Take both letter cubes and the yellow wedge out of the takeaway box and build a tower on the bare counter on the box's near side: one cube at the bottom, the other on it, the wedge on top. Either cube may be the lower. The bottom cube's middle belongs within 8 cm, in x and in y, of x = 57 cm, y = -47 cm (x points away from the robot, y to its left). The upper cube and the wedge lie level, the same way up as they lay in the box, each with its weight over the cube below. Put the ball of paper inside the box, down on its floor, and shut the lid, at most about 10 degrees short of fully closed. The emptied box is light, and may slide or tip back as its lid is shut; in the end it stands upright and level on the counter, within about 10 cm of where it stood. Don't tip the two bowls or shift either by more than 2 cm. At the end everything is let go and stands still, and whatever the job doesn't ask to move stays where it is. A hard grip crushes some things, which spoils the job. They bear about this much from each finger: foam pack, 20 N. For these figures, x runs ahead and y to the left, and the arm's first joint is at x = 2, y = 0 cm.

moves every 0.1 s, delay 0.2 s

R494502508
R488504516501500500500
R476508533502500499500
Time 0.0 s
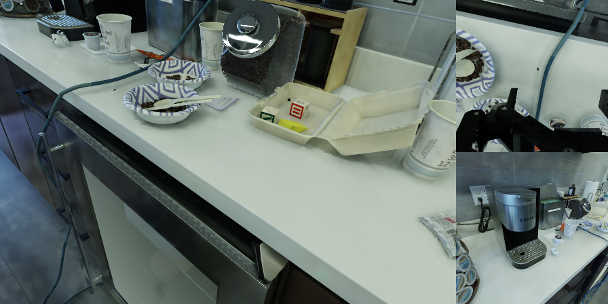C534 R429538408514598512415505552088e339430325

R467512546504501499500
R458516557505501499481
R454519562505501499481
R453520564505502499483
R454520564506502500494
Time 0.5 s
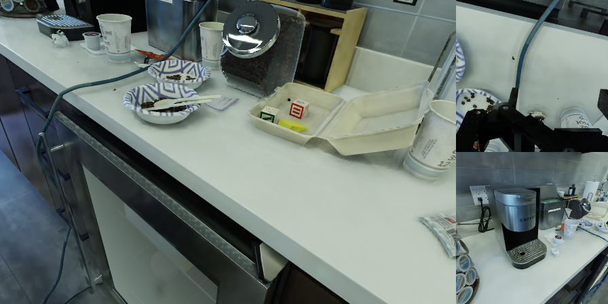C534 R419541421515598514414505551081e340430328

R455519564506502500500
R458518565505502499500
R459517567505502499500
R460517569505502498500
R460517570505501499500
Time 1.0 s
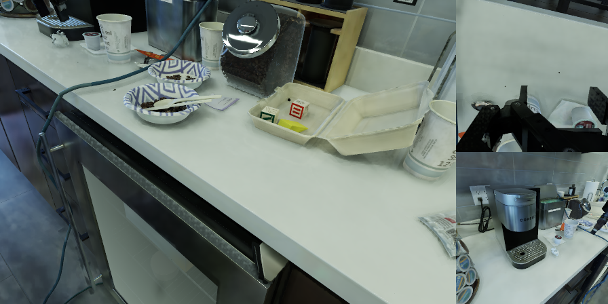C534 R400547444515597521414503551069e343431338

R460518570505501499500
R462517567505501499500
R465516563504502499500
R474513550503502499500
R483510539503501500500
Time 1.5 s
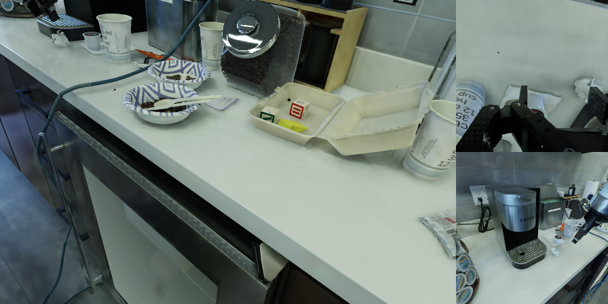C534 R383553467517595526414501551069e347434351

R492506528
R497503520
R499501513
R500500509
R500499506
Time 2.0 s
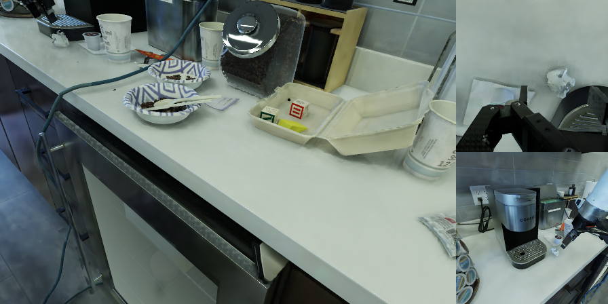C534 R376557477517594528414500552069e349438359

R500499505
R500499505
R500499504
R500500504
R500500503
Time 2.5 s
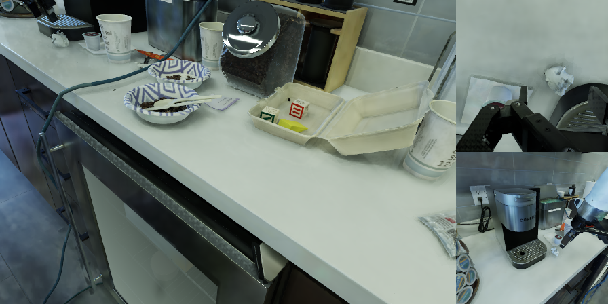C534 R376557479517594529414500552069e350438360

hold
hold
hold
hold
hold
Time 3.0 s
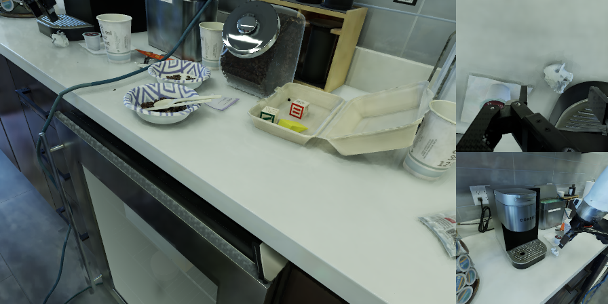C534 R376557480518594529415500552069e350438361

R498504506
R496508513
R496516517
R498522519
R502528517
R506529515
R507522511
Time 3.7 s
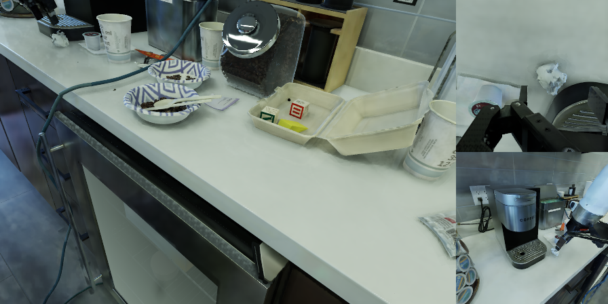C534 R375560484518594529415500552069e351441365

R507519509
R506516507
R506514506
R505512504
R505510503
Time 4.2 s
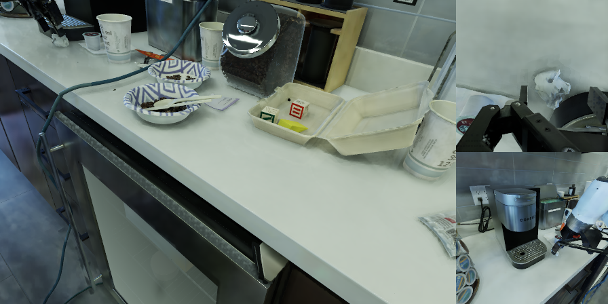C534 R376569487517594529415500552069e354445372

R505509502
R505509502
R505510502
R505508501
R504506501
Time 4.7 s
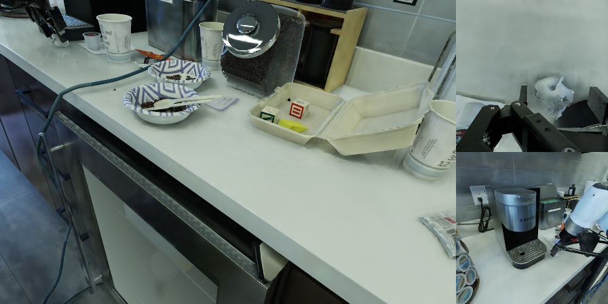C534 R376573488517594529415500552069e355447374

R504503501
R504501501
R504499500
R504499500
R503500500
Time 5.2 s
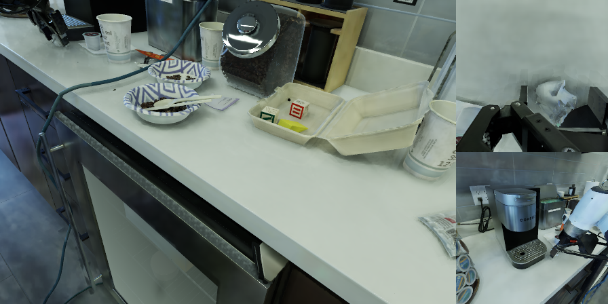C534 R376575488517594529415499552069e355448375

hold
hold
hold
hold
R500500499500501500460
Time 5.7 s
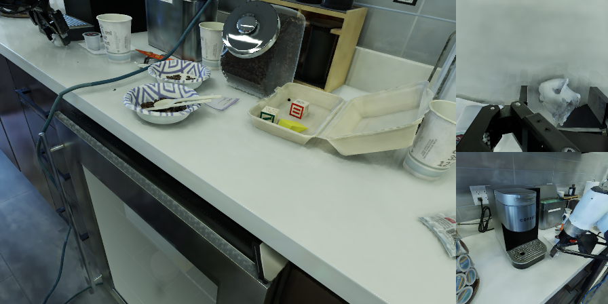C534 R377574488518594529415500552069e355448376

R500500499500501500460
R500500499500500500460
R499500499500500500460
R499500499500500500460
R500500499500500500464
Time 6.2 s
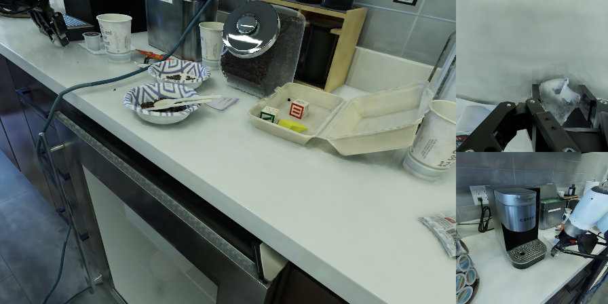C534 R377574488518594529415500553041e355448376

R500500499500500500465
R500500499500500500465
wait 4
R497488495
R495476490
R494456481
R492439471
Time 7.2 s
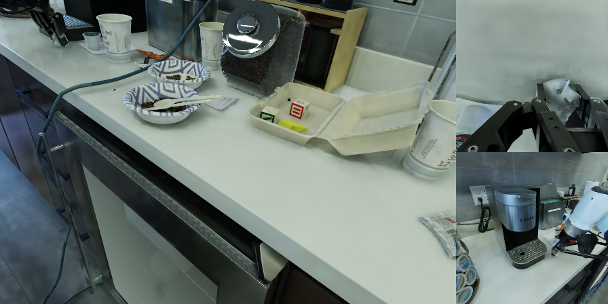C534 R377574488518594529415500553036e354447374

R505438454499501500490
R519443441499501499490
R538463432499502498490
R549480428499502498490
R554492430500502498490
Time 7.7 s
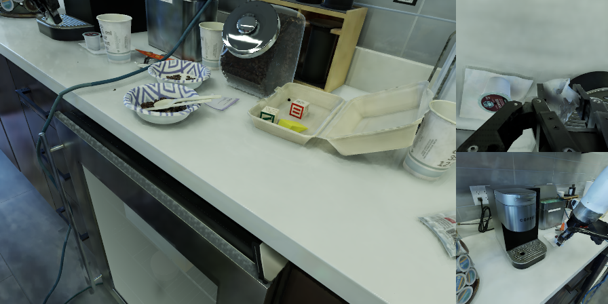C534 R379558484519593532416499554036e351440364

R555497435501502498490
R555498439502501498490
R554497442503501498490
R554495443503501498490
R554494444503502498490
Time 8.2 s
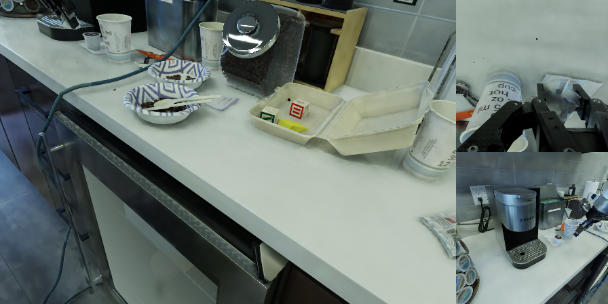C534 R403554459525592532419501559036e350434349

R555494444503502498490
R555494445503502497490
R555494445503501497490
R555495446503501497490
R555495447503501497490
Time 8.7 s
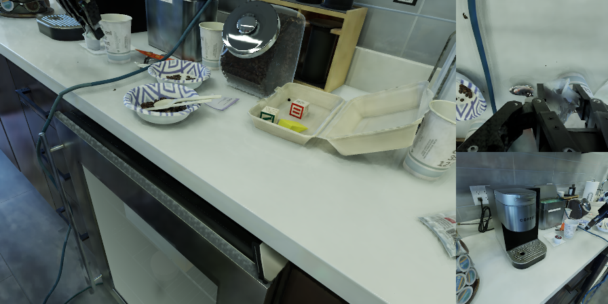C534 R424553442528590534422501563036e351433344

R555495448503501496490
R555496449503501496490
R556496451503501496490
R559496453503500496490
R563497456503500496490
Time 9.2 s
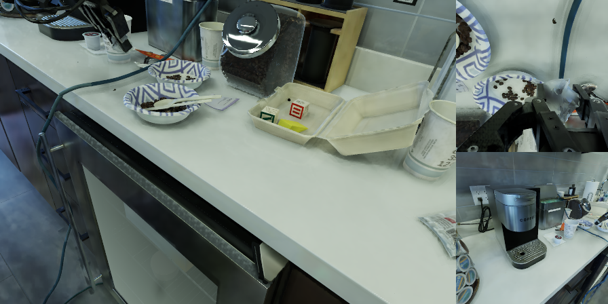C534 R447553419533587536426500567035e354433341

R564499457502500497490
R565500459503500498490
R565501461503500499490
R565501462504500498490
R567501463504500498490
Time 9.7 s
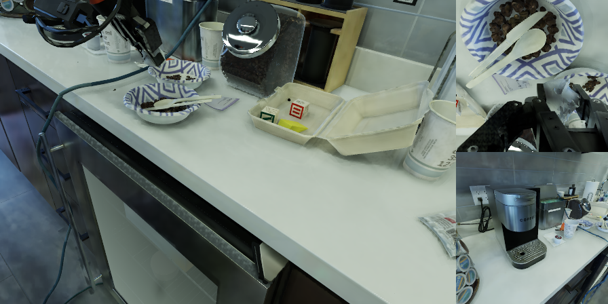C534 R469551399539584537430502571035e359434341

R568501464504500498490
R572501469504500498490
R575501473505499497490
R580501482505499497490
R584502490505499497490
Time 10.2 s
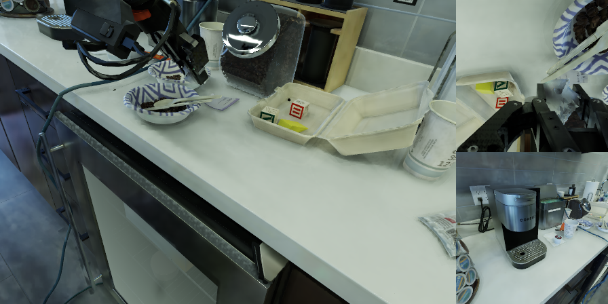C534 R492551381543582537433502574035e370438343

R586503503504499498490
R587504514504498498490
R576506522503498499490
R566507526
R548507523
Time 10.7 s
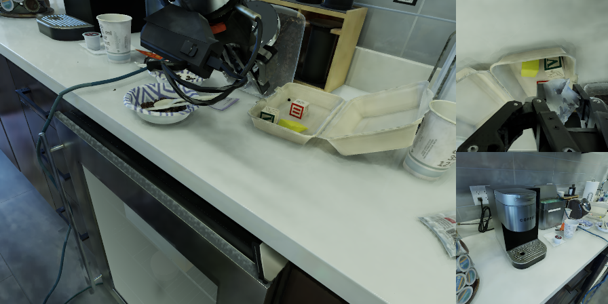C534 R519550375546580539434501575035e384448346

R534505519
R521503512
R513501508
R507500505
R505500505502498501490
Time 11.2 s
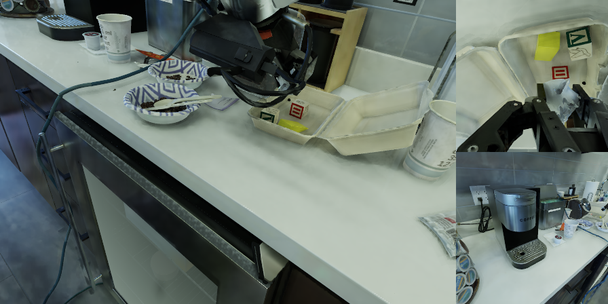C534 R532552381547579539434502575035e394458351

R503500505502498501490
R503501505502498501490
R502501504
R502501503
R501501503
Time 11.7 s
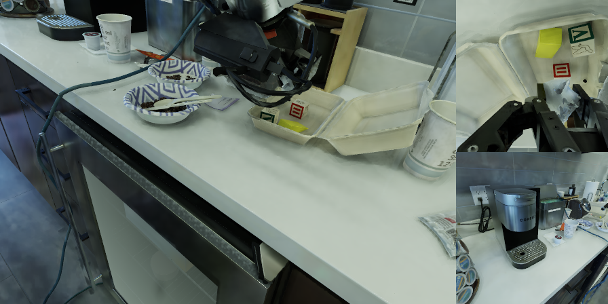C534 R533551381547579540434501575035e395459351

R500500503
R500500503
hold
hold
hold
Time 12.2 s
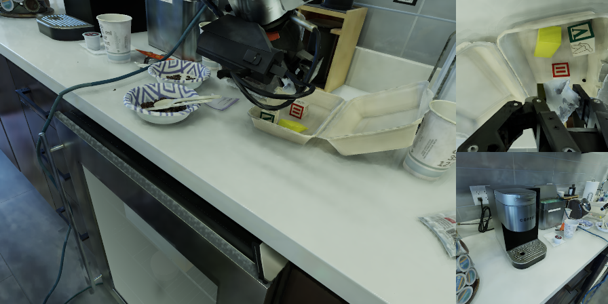C534 R534552382546579541433500574035e396459351

hold
R507502507500503500490
R514504516500505499490
R523507526501508499490
R530510533500511499490
R532511534499512498490
R535512535498513498490
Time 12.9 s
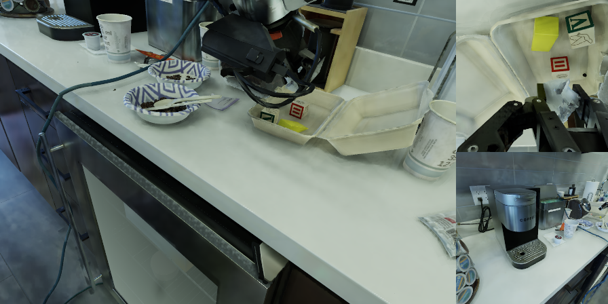C534 R537552386547578541436498577035e397462352

R538512534498513497490
R539510533498513497490
R539512532498512496490
R539513531498512496490
R530510523498509496490
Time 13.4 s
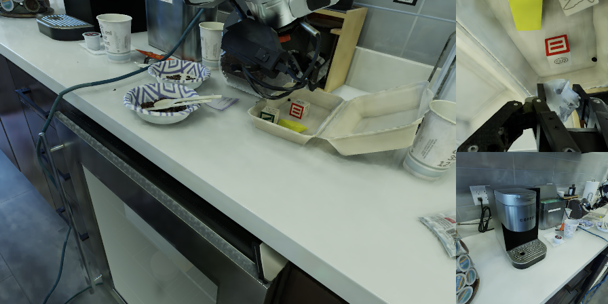C534 R546556399551578535446497584035e402475360

R525514518498507496490
R520517515498505497490
R516512510498504497490
R513513508498503497490
R511512506499502497490
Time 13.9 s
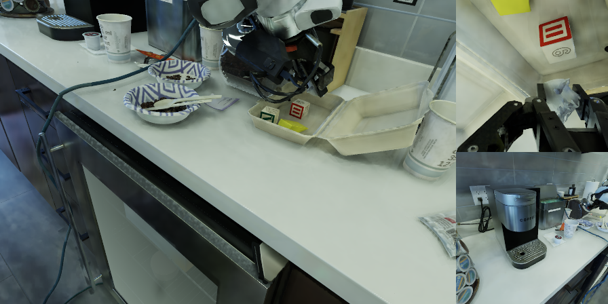C534 R554562406555578530454498589035e407489364

R509511504499502497490
R508510503499501497490
R507505503499501497490
R506504504
R506503504
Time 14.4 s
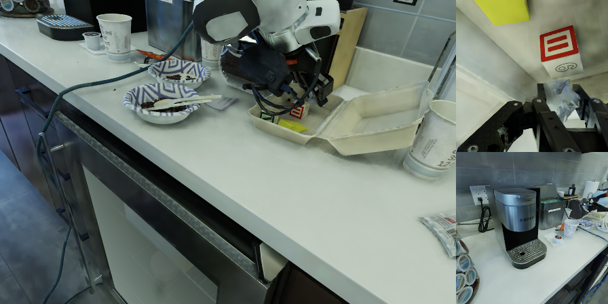C534 R556568407556578529455499589035e408496364

R505504505
R505506505
R505505505
R504503505
R504500504
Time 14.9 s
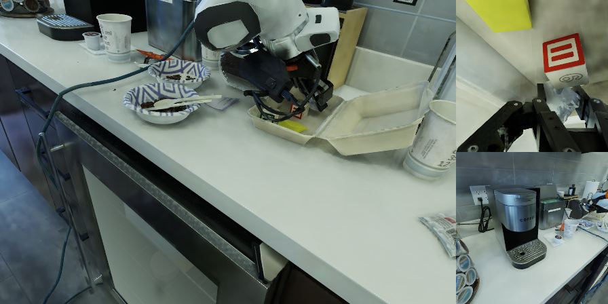C534 R556571407556578529455499589035e409499364

R504497504
R503496504
R503496504
R503497505
R502498504
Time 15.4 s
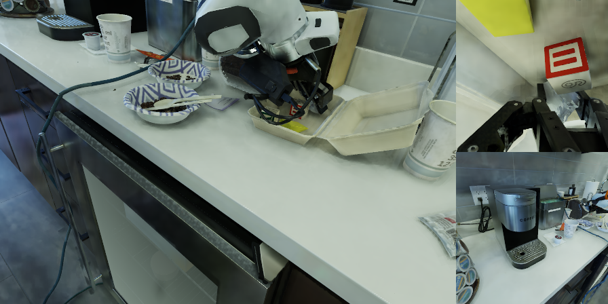C534 R557572407556577529455499589035e409500364

R501499503
hold
hold
hold
hold
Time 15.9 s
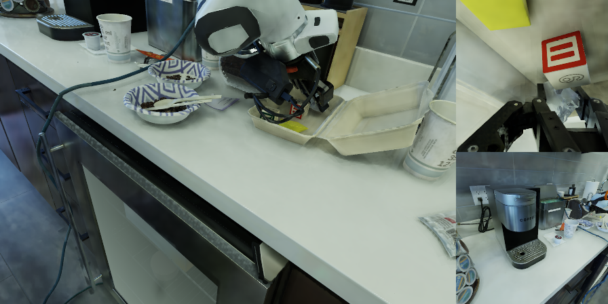C534 R558572408558576529456500590035e409501364

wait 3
R500500499499500501522
R500500499499500501522
R500500499500500501522
R499500499500500501515
R499501499500500501505
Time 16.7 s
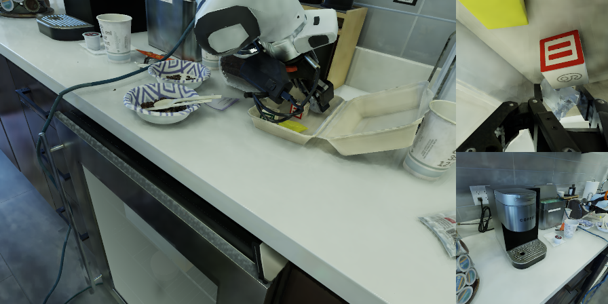C534 R558571408558576528456500590046e409501364

hold
hold
hold
hold
hold
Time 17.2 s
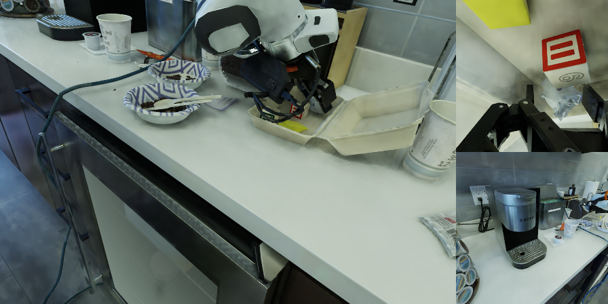C534 R558571408558577528456500590057e409501364

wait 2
R497487499
R493475497
R480461489499494502500
R466451479497487505500
R451460469495477509500
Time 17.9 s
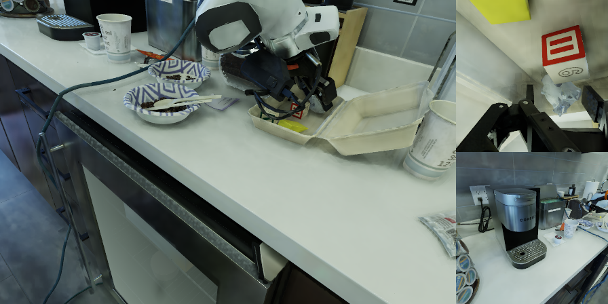C534 R558569408558576528456501590057e409499364

R439471464494470512500
R440484470496471511500
R446492478497475509500
R458498492499483505500
R469500502499489503500
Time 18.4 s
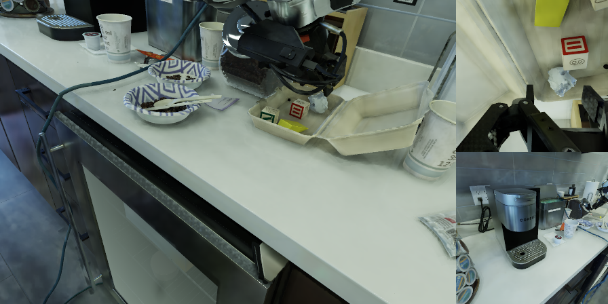C534 R549557396544583534436502577057e406480358

R477501507500493501500
R482500507500494501500
R486499504500495500500
R487497503500496500500
R489497501500497500500
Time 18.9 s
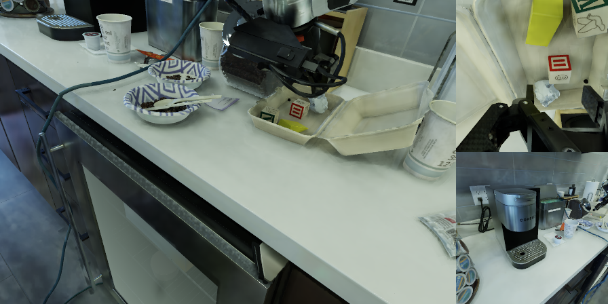C534 R542558394537585538429500570057e404474356

R492498499
R496501497
R499502497
R502503497
R504503499
